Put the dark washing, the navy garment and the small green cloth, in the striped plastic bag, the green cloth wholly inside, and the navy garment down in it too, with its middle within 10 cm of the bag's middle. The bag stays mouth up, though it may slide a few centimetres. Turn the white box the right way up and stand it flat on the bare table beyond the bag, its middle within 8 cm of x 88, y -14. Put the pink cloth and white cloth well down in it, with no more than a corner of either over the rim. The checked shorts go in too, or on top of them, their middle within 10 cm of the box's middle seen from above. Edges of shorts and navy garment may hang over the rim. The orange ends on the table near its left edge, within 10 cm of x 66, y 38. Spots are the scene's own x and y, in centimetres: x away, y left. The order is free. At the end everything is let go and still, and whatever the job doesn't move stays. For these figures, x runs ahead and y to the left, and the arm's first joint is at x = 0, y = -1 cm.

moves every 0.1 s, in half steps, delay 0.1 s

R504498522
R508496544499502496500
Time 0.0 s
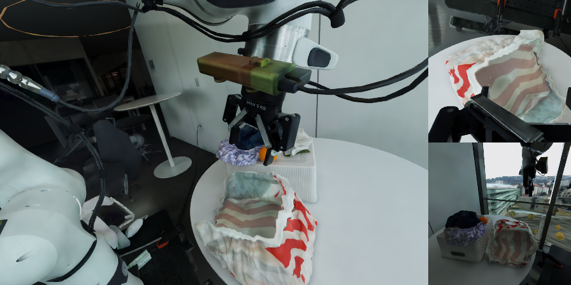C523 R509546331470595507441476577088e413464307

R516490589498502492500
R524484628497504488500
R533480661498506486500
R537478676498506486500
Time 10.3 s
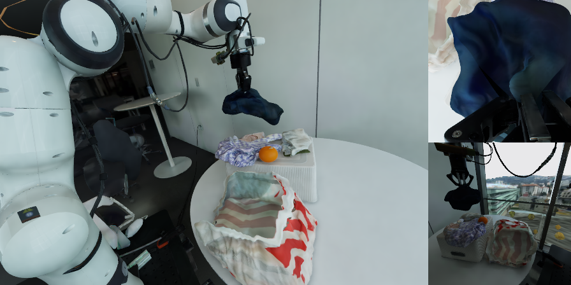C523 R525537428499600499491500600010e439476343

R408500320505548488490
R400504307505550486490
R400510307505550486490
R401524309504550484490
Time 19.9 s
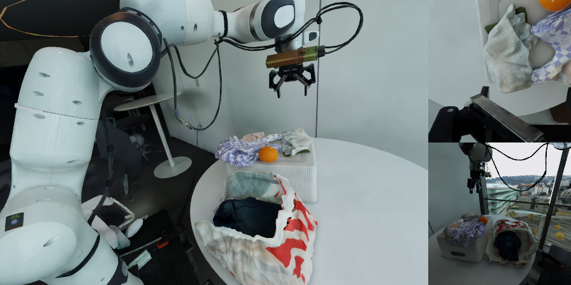C523 R568543419511598518413500549088e458489347

R505538511502500499460
R516580527502498499460
R526614541503496497466
R534646555505494497476
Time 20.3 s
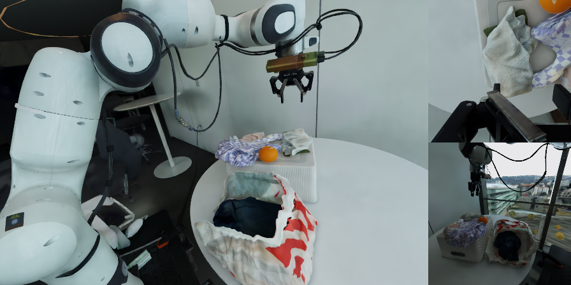C523 R568549420510598518413500549059e459490347

R540666564507492496487
R541668566507492496500
R542664563507492496500
R537636554507492494500
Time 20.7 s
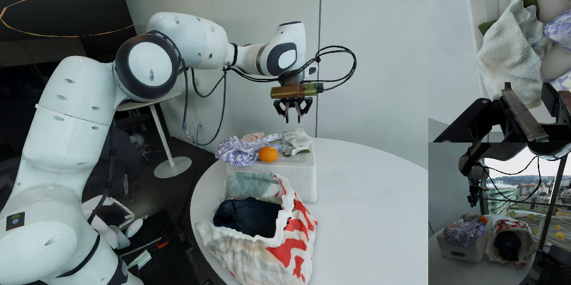C523 R572572426510598519412500548040e463497352

R534610549507494494500
R532584543507494496500
R529568540507494496500
R527554538507496496500
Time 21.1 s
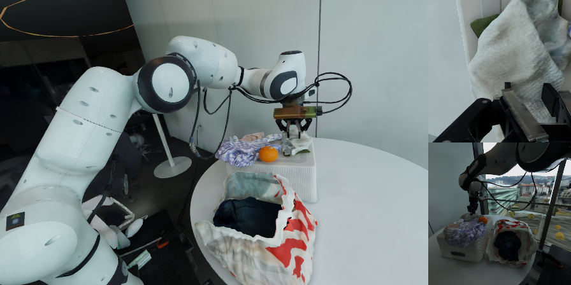C523 R574590430510598519411500547040e467505355

R526550534507496496500
R522540529505496497500
R519534526506496498500
R518526520506496498460
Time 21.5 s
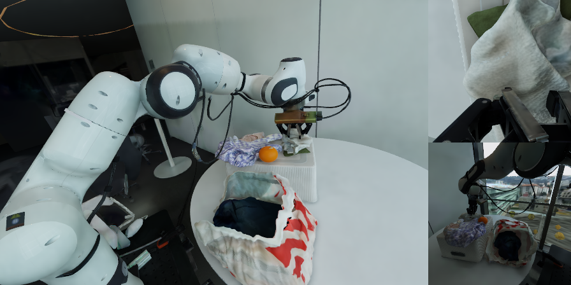C523 R575594433511597520411501546040e468509357

R515522519506496498460
R513522517504496499463
R514522515504496499474
R514522513504498499480
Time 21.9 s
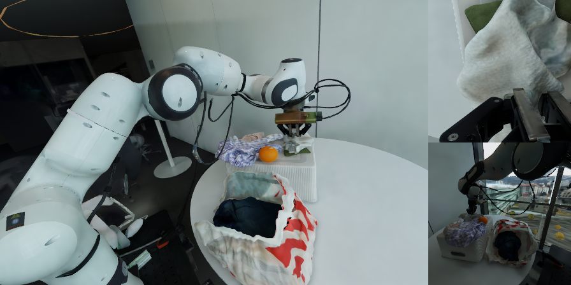C523 R576595434511597520411501546020e469510357

R511518510504498499481
R508516506502498499481
R505516505
R505516503
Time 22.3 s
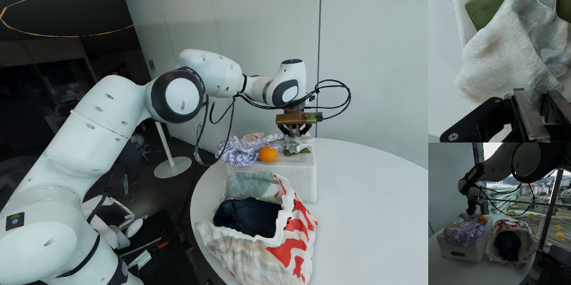C523 R577596435511597521411501545019e469512357

R505516503
R505516503
R505516503
R505516503
R504516501
R504514501
R504514501
R504514501
R504514501
R504514501
R504492501
R504468501
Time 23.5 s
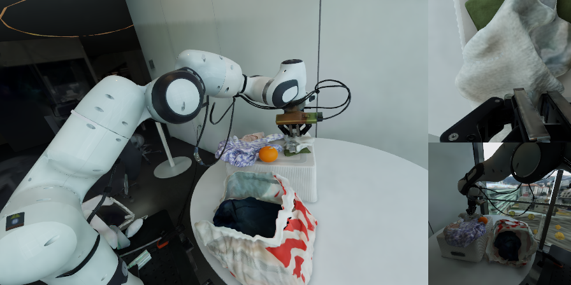C523 R577596435512597521411501545019e469512357

R498418501
R491372498499500498490
R475330490498500494490
R458306482495502489490
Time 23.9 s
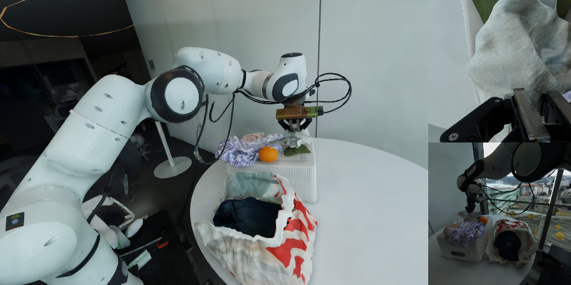C523 R578587436513597523410502544019e468510357

R443308474490504486490
R431324467486506485490
R434370464487506489490
R444410463488506493490
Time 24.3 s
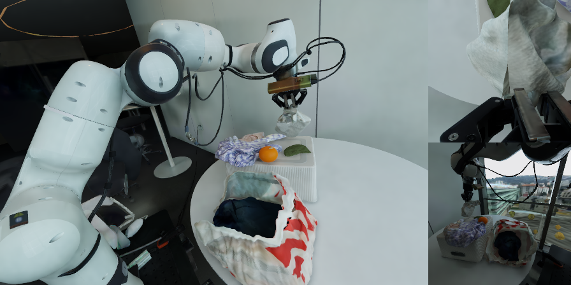C523 R574560438521595523411509544019e462498355

R460454461489506497490
R476480463489506499490
R483492467492506500490
R486494473492506500490
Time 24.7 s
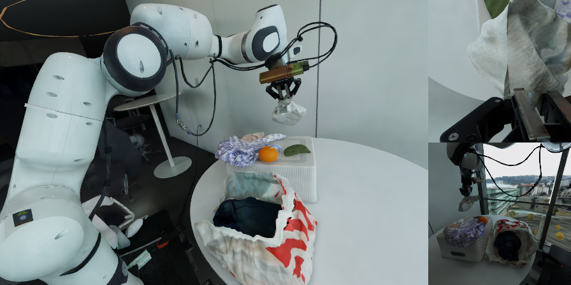C523 R570552436523595521411512544019e457492353

R487490475494504500490
R487486476493504498490
R487486481494504500490
R488488487
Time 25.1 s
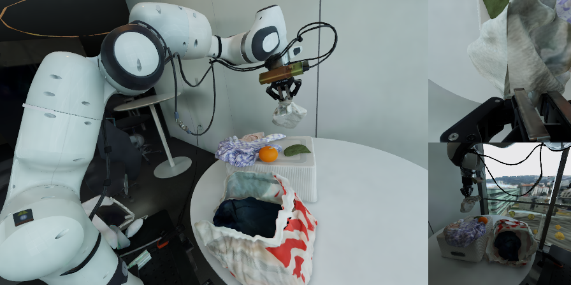C523 R569552434524595519412513545019e456491352

R492494492
R497500497
R502504499
R502506501
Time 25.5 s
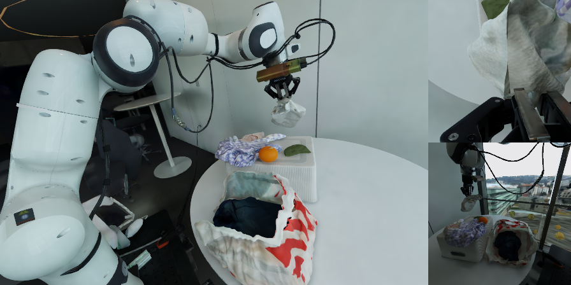C523 R568551433523596517412513546019e454489352

R503504503
R503502503
R503500505
R503500505
R503500503
R505500503
R505500503
R505500503
R505500503
R505500503
R505500503
R505500503
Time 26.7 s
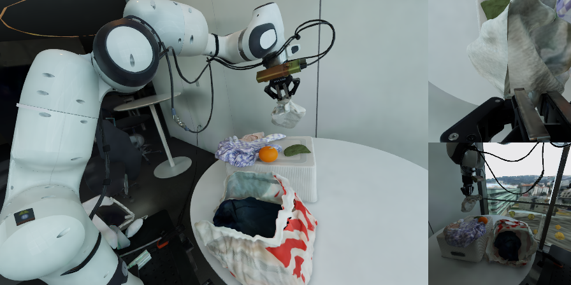C523 R567551433523596517412513546019e454489352

R504500501
hold
hold
hold
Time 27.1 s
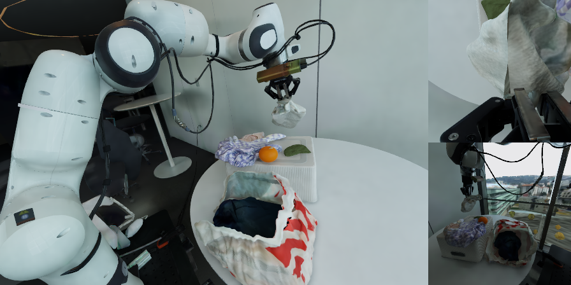C523 R568551433523596517412513546019e455490352

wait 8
R475500500500496500490
R452500498501494502490
R404498497501488504490
R362496494503484503490
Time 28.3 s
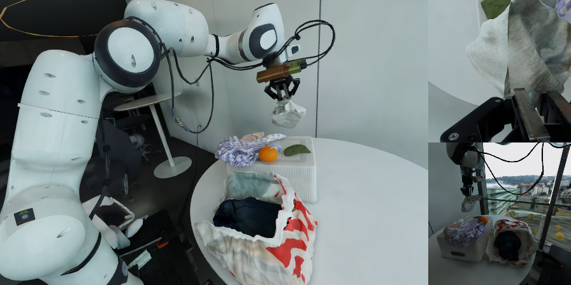C523 R566552433523596517412513546019e453488351

R325492489503480503490
R302490481503478503490
R290492474503476503490
R286496469505476503490
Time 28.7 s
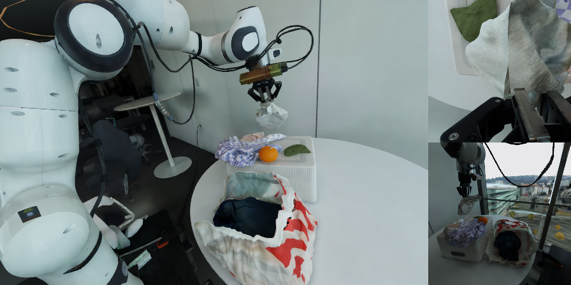C523 R547551435518597518408510539019e443479346

R288500466505476503490
R292502465505476503490
R296502464505476503490
R298502465507476502490
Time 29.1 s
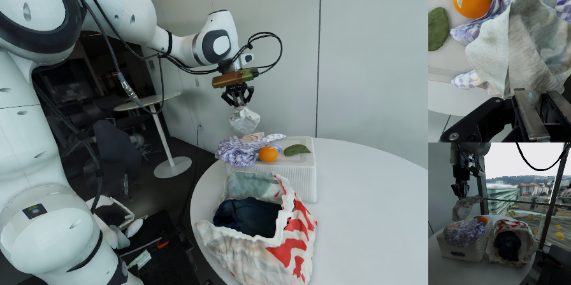C523 R518550434512597520404506528018e429469334

R302502466506478500490
R303504468507478502490
R306518472509480502490
R310532472509482504490
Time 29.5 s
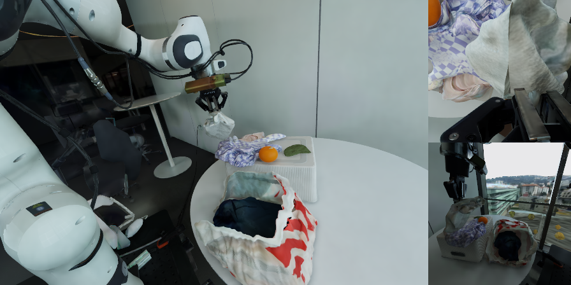C523 R491549432507598521401503516018e418465323

R330572476511484503490
R351604476514486505490
R394640477513492503490
R428662478513496503490
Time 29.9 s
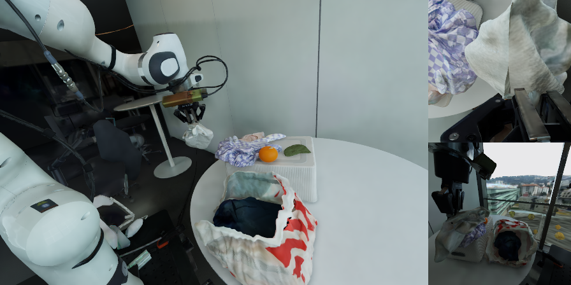C523 R468559431503597524400501507018e411464315

R462674481513498501490
R482680486511498501490
R495680489510498499490
R502678493508498500490
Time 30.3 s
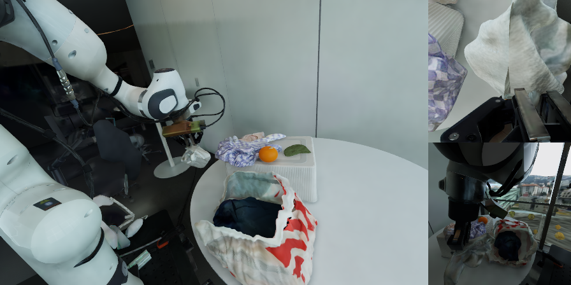C523 R461583428501596527400500506018e413464320

R506652484
R510626475503500497490
R513598465501500496490
R513580457498500494490
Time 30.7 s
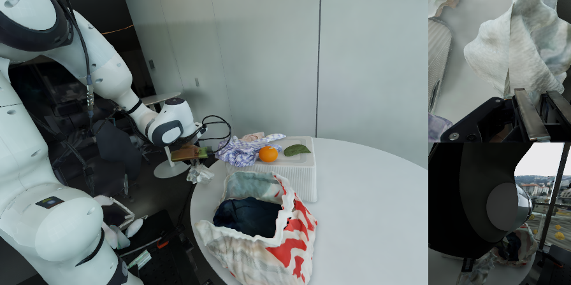C523 R461606426499596529400498505018e420467335

R510572454497500495490
R508570452495500495490
R506570455492500494490
R507568457492502494490
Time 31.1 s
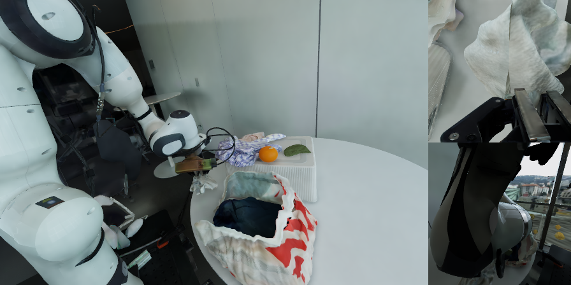C523 R462617421499597526400497505018e423470342

R508562461492502494490
R507554465493502496490
R508534475497502495490
R508516483
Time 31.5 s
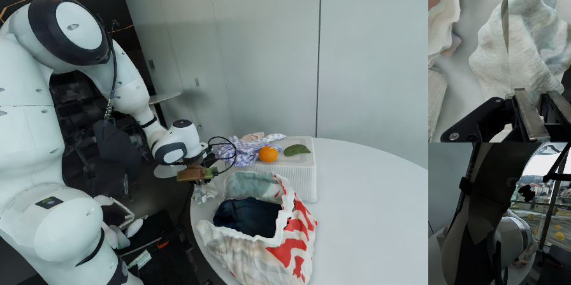C523 R462626417499598521400498505018e426473348

R510504491500500494540
R508498492503500495540
R508498492503500495540
R508498490503500495540
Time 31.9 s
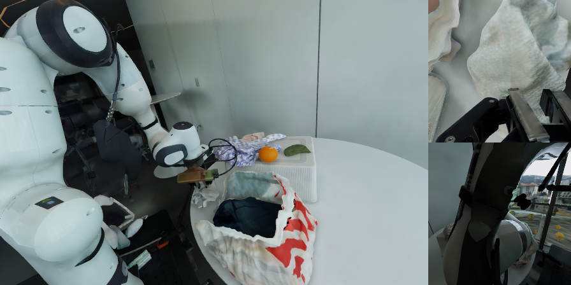C523 R463628416499598520400498505034e427474349

R506500490501502496540
R503500489499502496540
R499500490499500498530
R498500492500500500520
